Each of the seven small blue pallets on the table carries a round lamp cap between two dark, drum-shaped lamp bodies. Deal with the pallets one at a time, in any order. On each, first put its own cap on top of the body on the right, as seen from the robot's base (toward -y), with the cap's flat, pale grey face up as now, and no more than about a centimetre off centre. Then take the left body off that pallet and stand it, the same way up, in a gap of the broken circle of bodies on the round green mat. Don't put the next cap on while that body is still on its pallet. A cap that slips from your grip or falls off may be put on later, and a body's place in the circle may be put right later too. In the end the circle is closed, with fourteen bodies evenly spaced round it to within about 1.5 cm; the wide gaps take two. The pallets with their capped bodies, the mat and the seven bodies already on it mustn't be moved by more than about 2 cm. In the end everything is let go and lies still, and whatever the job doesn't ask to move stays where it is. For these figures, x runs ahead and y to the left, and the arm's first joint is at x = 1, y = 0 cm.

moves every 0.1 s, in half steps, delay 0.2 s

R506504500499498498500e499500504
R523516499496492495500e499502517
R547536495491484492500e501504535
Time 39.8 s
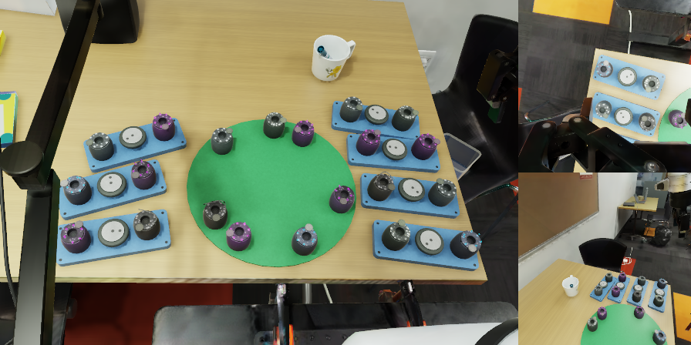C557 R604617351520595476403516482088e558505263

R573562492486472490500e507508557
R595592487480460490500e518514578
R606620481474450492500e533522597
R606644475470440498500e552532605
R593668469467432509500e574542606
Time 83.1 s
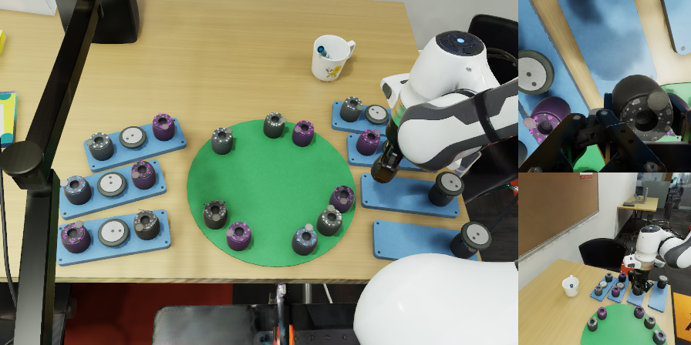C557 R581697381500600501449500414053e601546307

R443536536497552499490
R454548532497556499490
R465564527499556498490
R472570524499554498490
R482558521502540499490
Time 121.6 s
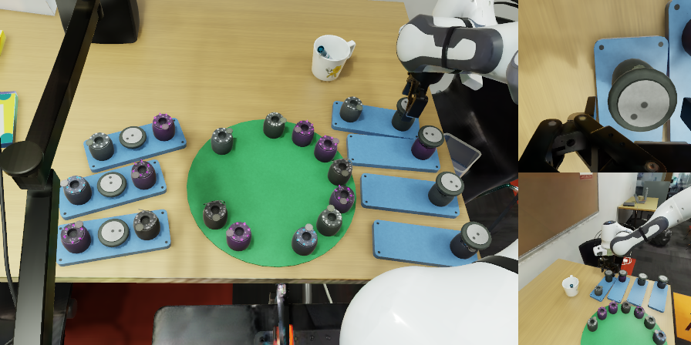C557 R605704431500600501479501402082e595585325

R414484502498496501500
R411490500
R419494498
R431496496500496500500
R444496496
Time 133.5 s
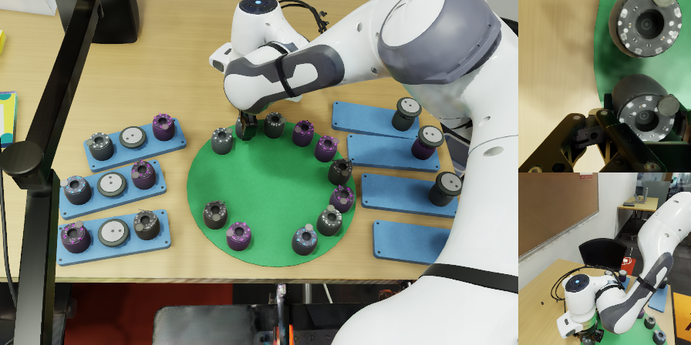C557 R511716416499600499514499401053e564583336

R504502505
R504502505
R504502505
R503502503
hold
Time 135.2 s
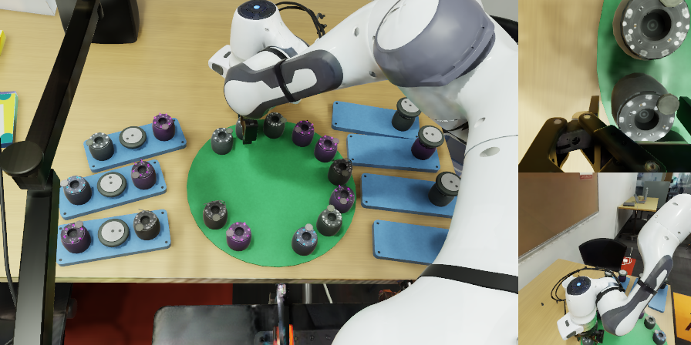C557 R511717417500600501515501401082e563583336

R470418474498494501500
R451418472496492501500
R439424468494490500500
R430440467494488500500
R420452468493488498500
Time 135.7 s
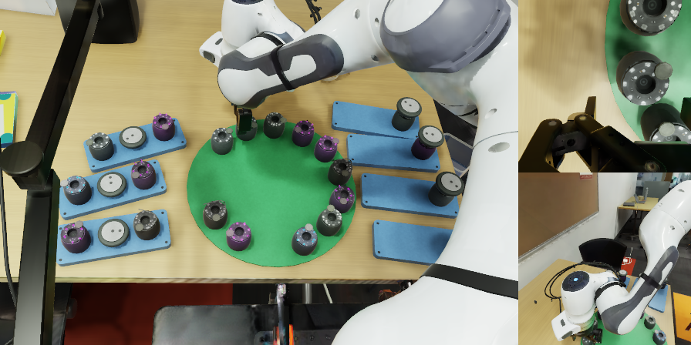C557 R504706417500600503519503402081e561576336

R413468466493490498500
R409476467491490499500
R410482471491490499500
R410486478494490500500
R410492484494490500500
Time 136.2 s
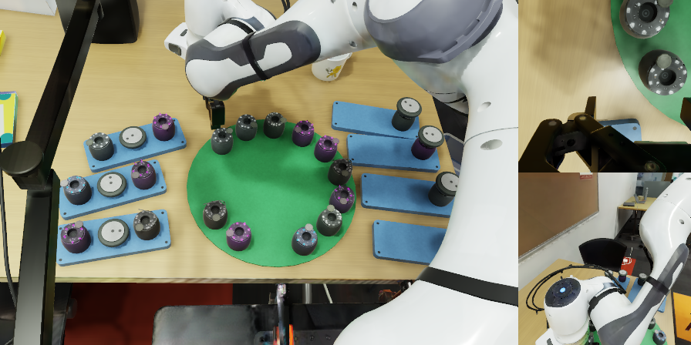C557 R488700413500600503527503404081e555573336

R409496486494492500500
R407504487492492501500
R403512486492492503500
R404518486491492503500
R406524485491492503500
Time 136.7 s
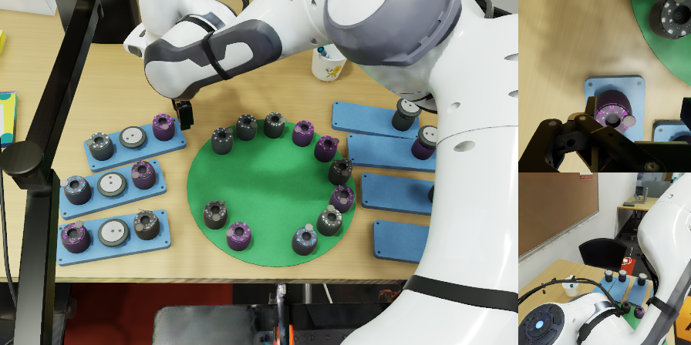C557 R471697410502600504534503406081e545574336

R416526488491492503500
R427526491491494503500
R439526493491494503500
R454522496491494503500
R465522497489496504500
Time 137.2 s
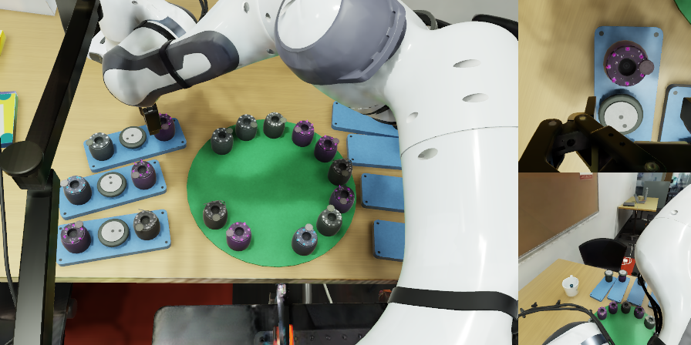C557 R455700407502600505538504408081e535579335

R473522496489496504500
R477522495488496502500
R480522492488496502500
R480522492488496502500
R480520490489496504500
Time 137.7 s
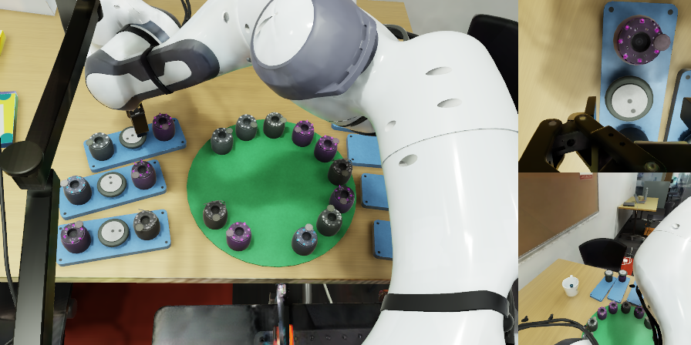C557 R450701407502600505540504409081e530583334

R480520492491496503500
R487518492491498503500
R492516494491498503500
R498514494491498503500
R501512496490498501500
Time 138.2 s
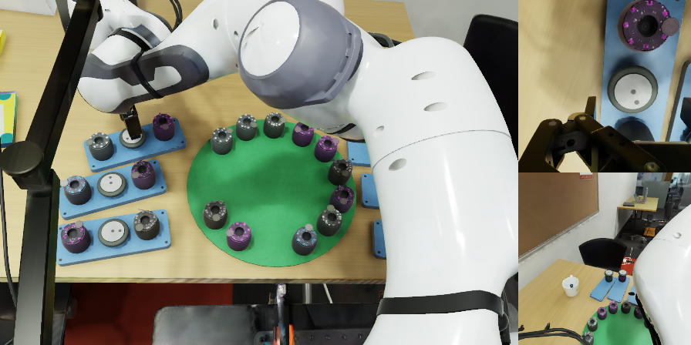C557 R447703406501600505542504409081e527585334

R501512497490498501500
R501512496490498501500
R499512496491500503500
R499510496492500503500
R499506498
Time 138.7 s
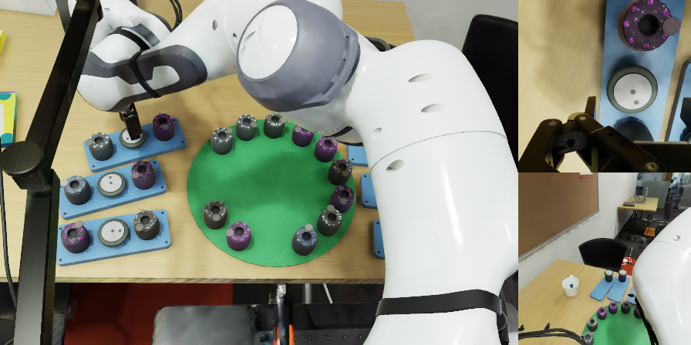C557 R447704406501600502542501409081e527587334

hold
hold
R500494500
R500496500
R502496499
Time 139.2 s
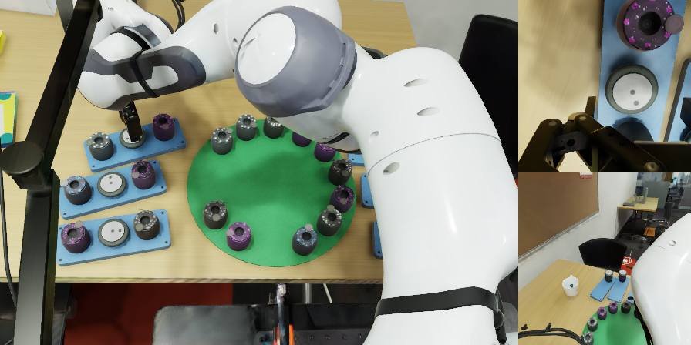C557 R446705406500600500542500409081e526589333

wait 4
R499528503
R498556507
R496558508
R497568505
R499570503
R497552505
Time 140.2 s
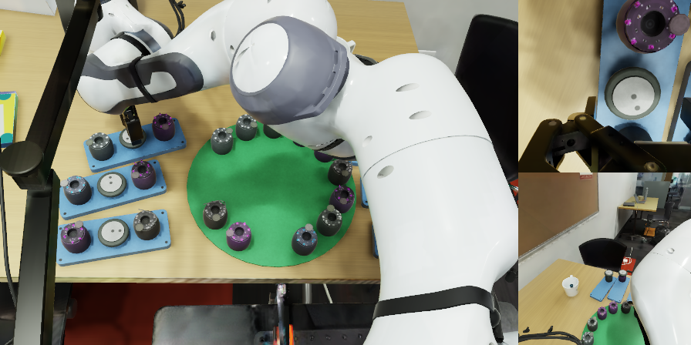C557 R447710405501600499542498409081e525593333

R497534509
R494520513505500503500
R492510515505500503500
R494508513505500503500
R493510511505500503500
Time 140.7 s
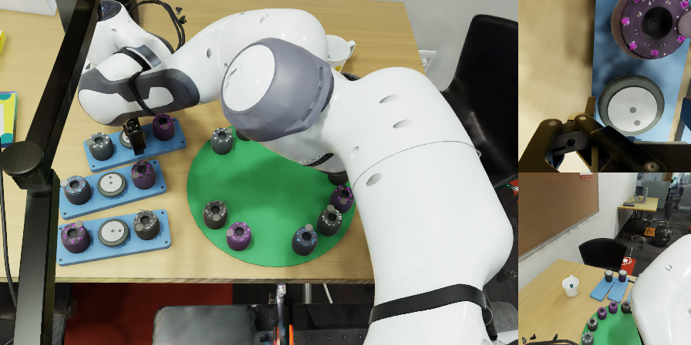C557 R447715405501600498542497409081e523597332

R494510508505500503460
R496510506505500503460
R497506505503500501460e491496497
R499502503502500499460e491492499
R501498502500500500460
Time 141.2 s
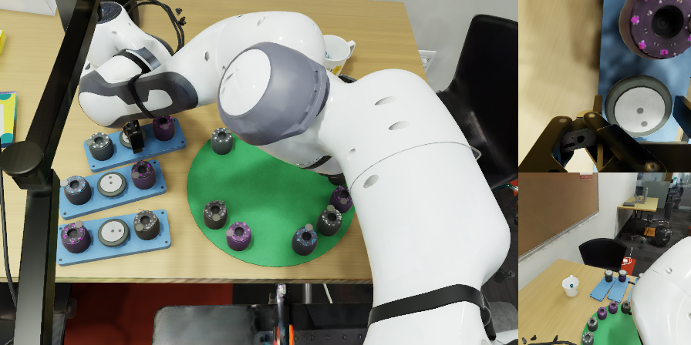C557 R446717406500600500542500409061e523598331

R501498502502500499460
R503480497501500502460
R506464492
R509440489
R515418482
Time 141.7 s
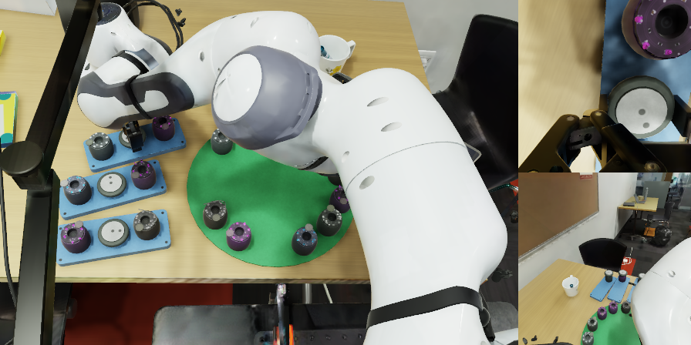C557 R446716407499600501542501409061e522597331

R517412482
R516414480495502497490
R514432478495502497490
R511450477492502496490
R512468473492504496490
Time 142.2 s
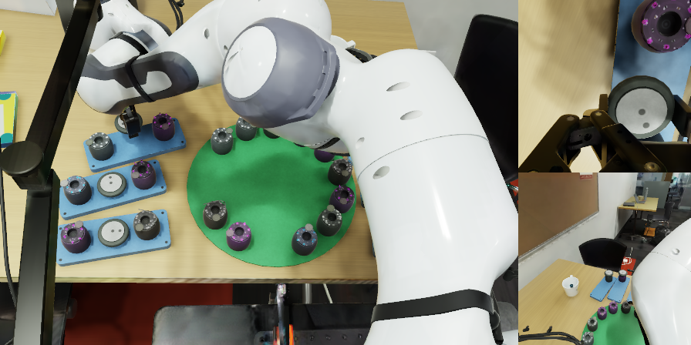C557 R445705409498600504544504410061e524590333

R513480470492504494490
R515484470492504494490
R516484471492504494490
R514484474492504494490
R514484474492504494490
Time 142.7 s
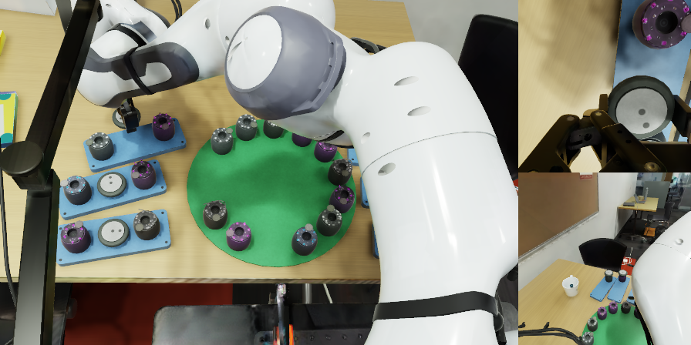C557 R445703409498600504544504410061e525587333

R513484477492502496490
R509488482
R506494487
R504500492
R501502497
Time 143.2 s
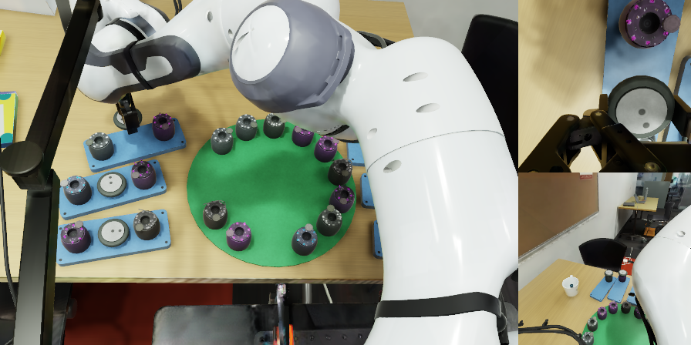C557 R446700406501600500542500409061e526585333

R498504501
R497502503
R495502504
R495502504
R495502504
R496502506
R496502506
R497502505
R524500515
R548500524
R562500528
R567504528
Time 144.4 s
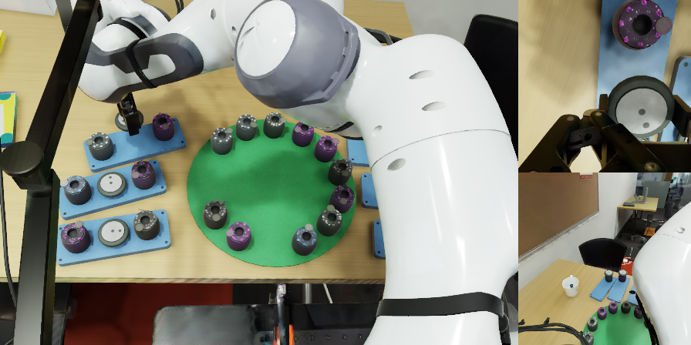C557 R448700406501600500541499409061e528584334

R558506521
R545506514
R535506509503494501490
R528504507503494501490
R523508505504494501490
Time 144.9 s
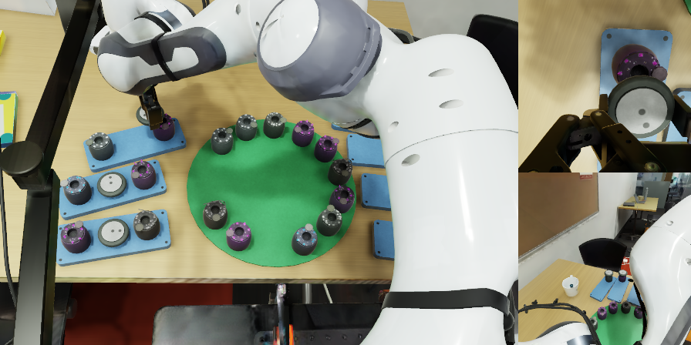C557 R458702411501600499540498408061e533584335

R520510504504494501490
R520512504504494501490
R521514506504494501490
R519514506504494501490
R515510506504494501490
